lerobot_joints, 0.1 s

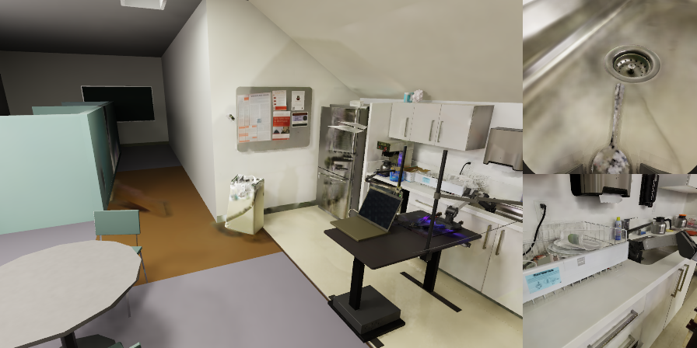R joints 7 163 141 -35 48 52, 624 -22 -117, 46 -69 -56, -85 -53 -4, 62. Camera -2455 -1492 1067, 37 88 -28, 92 -39 0
{"j1.pos": 7.4, "j2.pos": 163.3, "j3.pos": 140.9, "j4.pos": -34.7, "j5.pos": 48.0, "j6.pos": 51.7, "grip.pos": 84}

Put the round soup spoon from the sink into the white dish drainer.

{"j1.pos": 7.3, "j2.pos": 163.9, "j3.pos": 140.5, "j4.pos": -33.1, "j5.pos": 48.2, "j6.pos": 51.0, "grip.pos": 86}
